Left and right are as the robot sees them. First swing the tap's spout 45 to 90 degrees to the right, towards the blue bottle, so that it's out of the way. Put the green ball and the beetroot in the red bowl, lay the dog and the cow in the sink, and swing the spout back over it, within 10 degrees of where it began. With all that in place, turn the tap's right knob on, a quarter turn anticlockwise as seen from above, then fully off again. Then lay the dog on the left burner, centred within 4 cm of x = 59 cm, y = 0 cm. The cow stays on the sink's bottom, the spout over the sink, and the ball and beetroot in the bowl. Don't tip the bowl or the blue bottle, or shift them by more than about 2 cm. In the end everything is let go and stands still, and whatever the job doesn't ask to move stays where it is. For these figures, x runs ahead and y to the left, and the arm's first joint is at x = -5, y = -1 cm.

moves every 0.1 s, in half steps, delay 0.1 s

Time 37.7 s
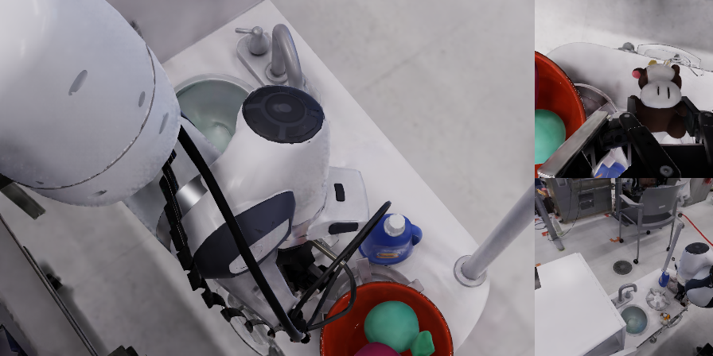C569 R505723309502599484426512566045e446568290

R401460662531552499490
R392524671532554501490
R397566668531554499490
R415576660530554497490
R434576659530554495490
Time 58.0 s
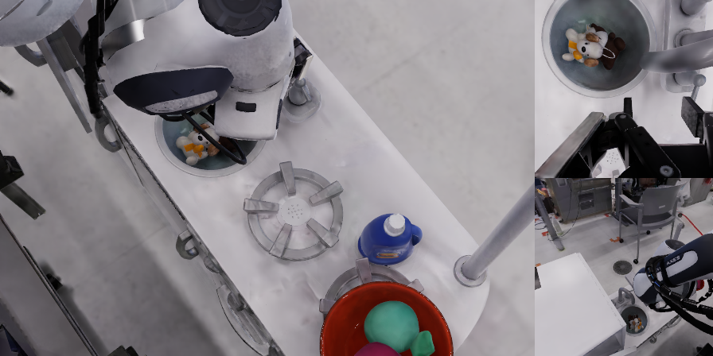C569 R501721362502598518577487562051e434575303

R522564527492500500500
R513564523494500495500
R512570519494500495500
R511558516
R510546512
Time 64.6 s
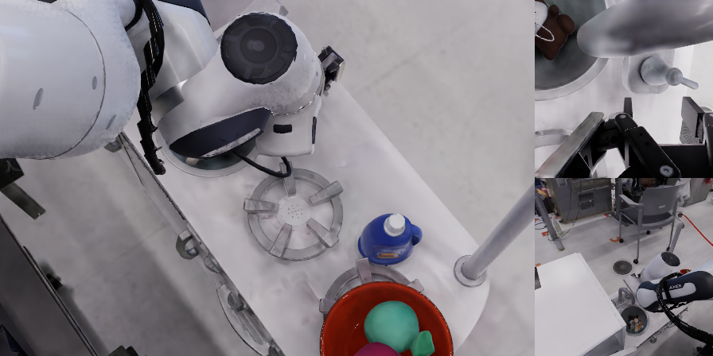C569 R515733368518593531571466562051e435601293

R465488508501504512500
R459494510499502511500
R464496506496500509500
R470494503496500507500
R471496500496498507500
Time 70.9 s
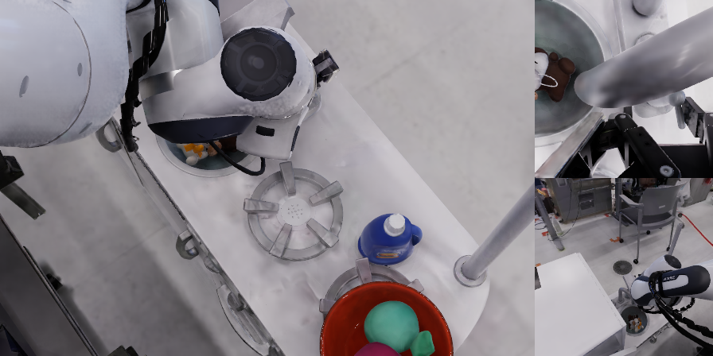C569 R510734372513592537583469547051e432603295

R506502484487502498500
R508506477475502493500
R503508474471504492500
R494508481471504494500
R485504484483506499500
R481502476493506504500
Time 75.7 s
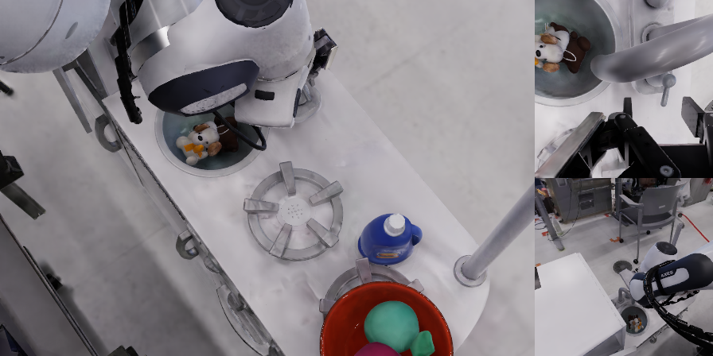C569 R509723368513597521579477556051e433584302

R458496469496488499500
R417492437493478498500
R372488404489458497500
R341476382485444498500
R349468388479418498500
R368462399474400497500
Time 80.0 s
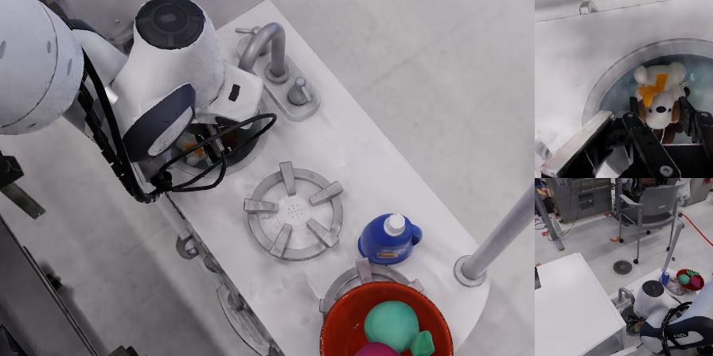C569 R478751362503600506451497587040e429600300

R497500497500500500460
R497500497500500500460
R497500497
R497500497
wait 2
R497472497
R497444497
R497444497
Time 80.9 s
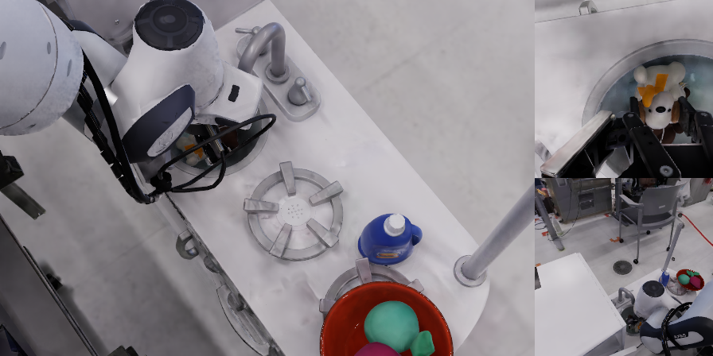C569 R478751362503600506451496587040e429599300

R497450497
R499460496
R499472496
R499478496
R501480498
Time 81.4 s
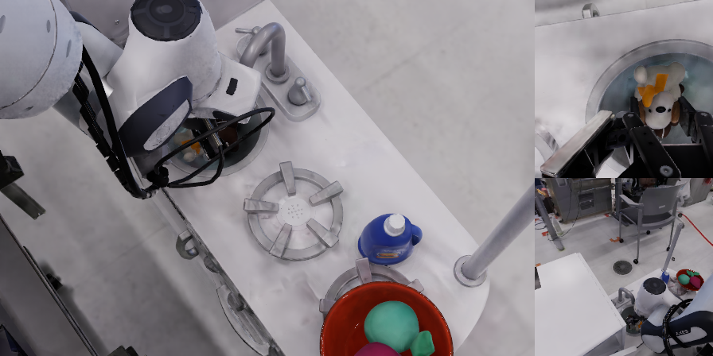C569 R477746362503600506451496587040e431593302

R502482499
R502486501
R501492502
hold
hold
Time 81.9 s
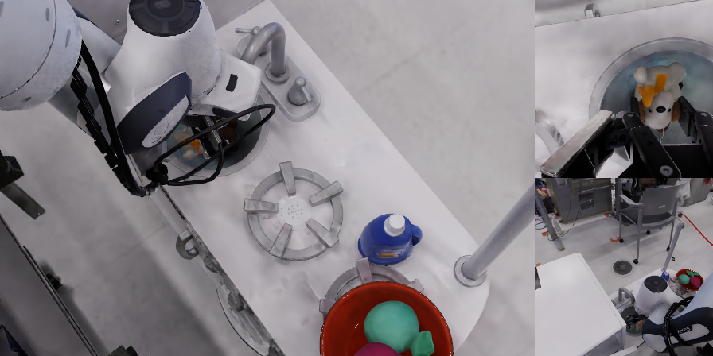C569 R478744361503600505451497587040e431590302

R500504500
R501504502
R501504502
R501504504
R501504504
R501504504
R501504504
R502504501
R502504501
R502504501
R502504501
R502504501
R502502501
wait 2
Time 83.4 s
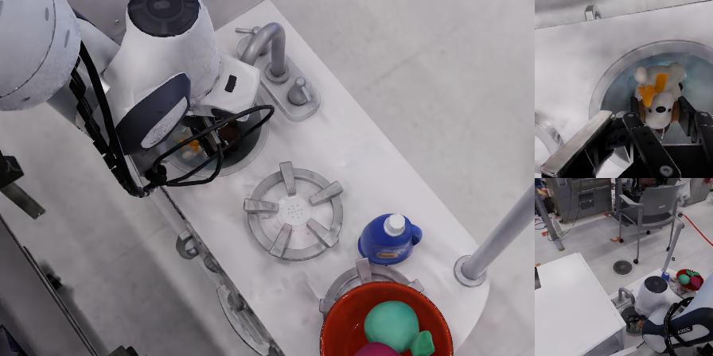C569 R477744361503600506451497587040e431590302

hold
hold
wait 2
R504456491
R508412479499500502490
R527392442494500508490
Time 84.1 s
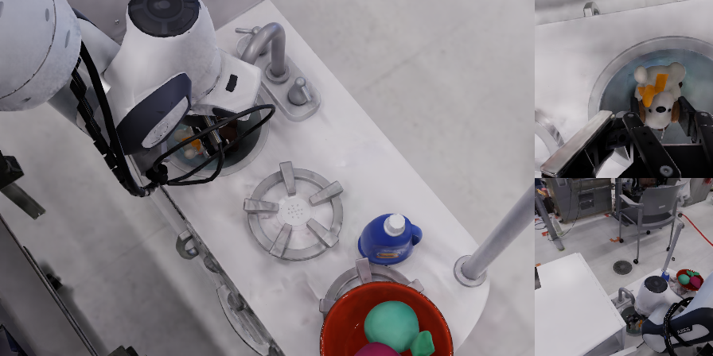C569 R478743362504600506451496587040e432589302

R541382405487500514490
R572400367483498520490
R593422342480496525490
R611442353480494525490
R621454377482492524490
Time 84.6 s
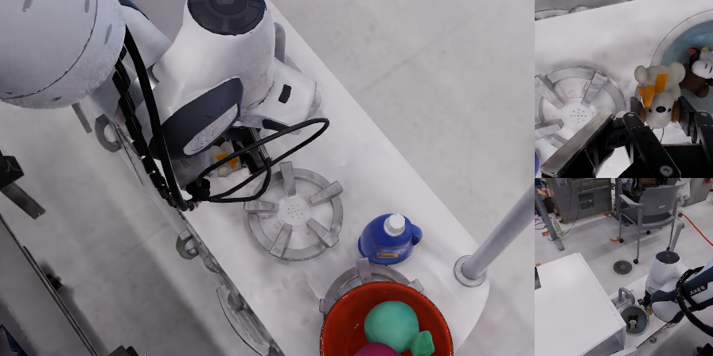C569 R494730346499600500454500589039e440577297

R603474424487492520490
R585490463490492517490
R545532491495490512490
R516568504498492509490
R496572507501492504490
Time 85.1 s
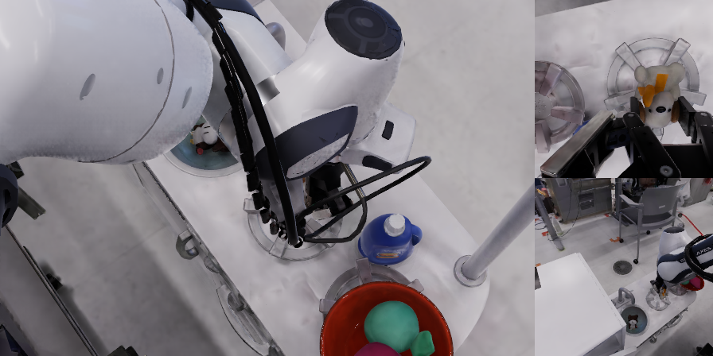C569 R512725332490599491454503589039e447580287

R490560507502492501490
R495534504502492501490
R502510508502494501490
R508498506502494501490
R506496505502494501490
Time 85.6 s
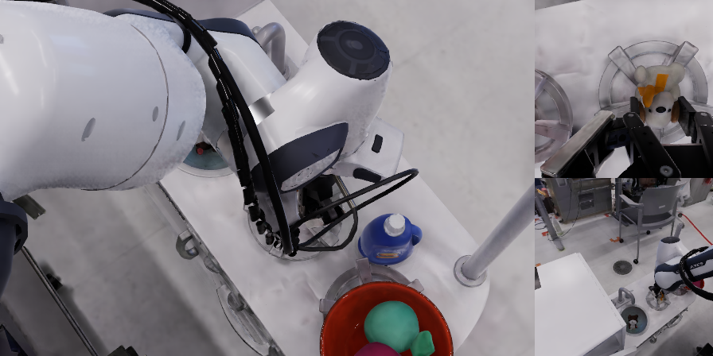C569 R511734332489599492454503589039e445590287

R501498502502494501490
R498500501501494504490
R498498501501494504521
R499498498501496504521
R501498496501498502521
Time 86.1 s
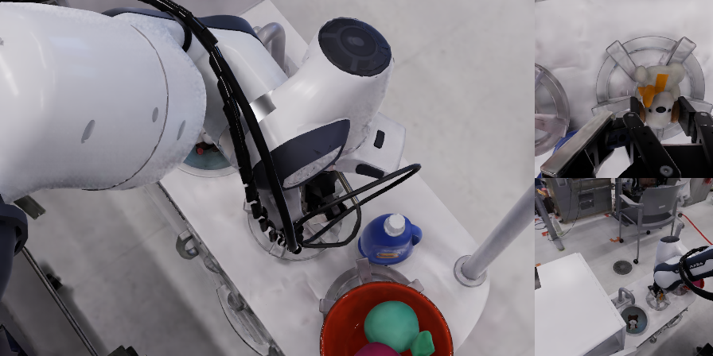C569 R511734333489599492452502588042e445591286

R501498496501500502515
R499498496500500500505
hold
hold
hold
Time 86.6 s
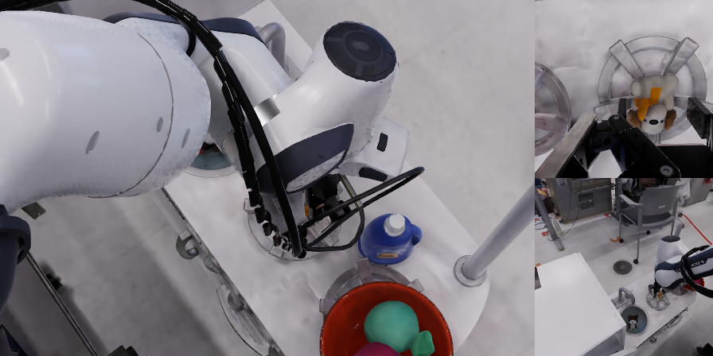C569 R511734333489599493451501587060e446589286

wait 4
R495438497
R495378497
R479318485498500501527
R458276471497500503527
R442298457497502503524
R420340440495502506515
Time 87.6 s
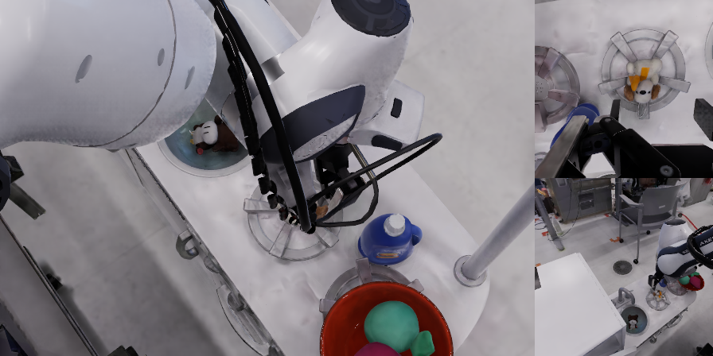C569 R514708336491599494450501587081e448569287

R419414438495504506506
R443462454497504503500
R468488470
R487496483
R499496490501506498500
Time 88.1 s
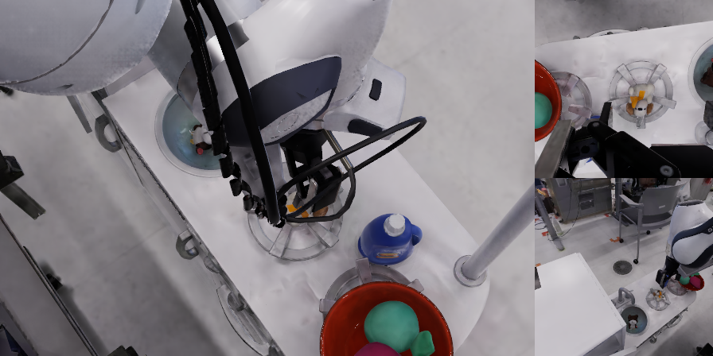C569 R503699329487599492449501586087e446549285

R504492493501506498500
R507490494
R503492497
R502494499
hold
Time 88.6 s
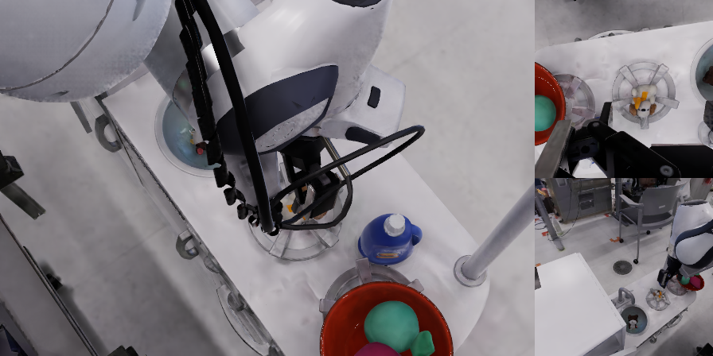C569 R504697328488599492451501587087e446548285

hold
R499504502
R499504502
R501504502
R501504502
R501504504
R501504504
R501504504
R501504504
R501504504
R501504502
R502504501
R502504501
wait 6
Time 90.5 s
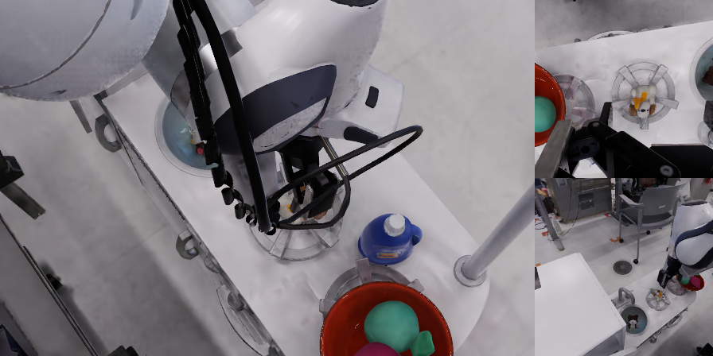C569 R503698328488599492451501587087e446547285

hold
hold
hold
hold
hold
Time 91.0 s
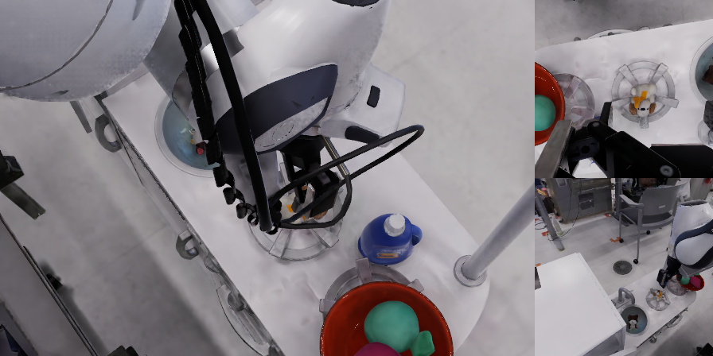C569 R504698328488599493451501587087e446548285

hold
hold
hold
hold
hold
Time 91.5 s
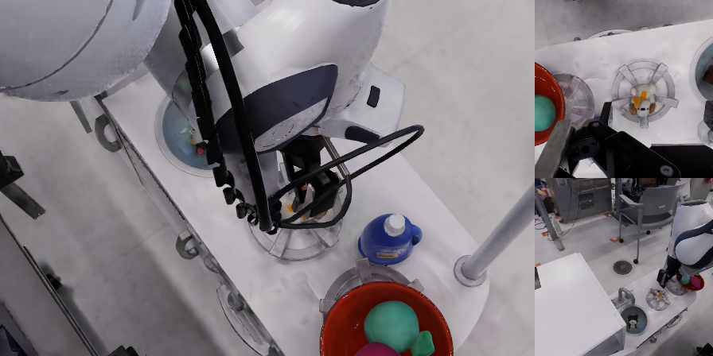C569 R504698328488599493451501587087e446548285

hold
hold
hold
hold
hold
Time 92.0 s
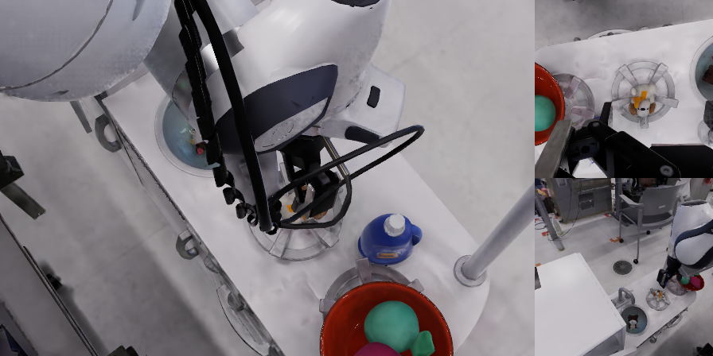C569 R504698328488599493452501587087e446548285

done
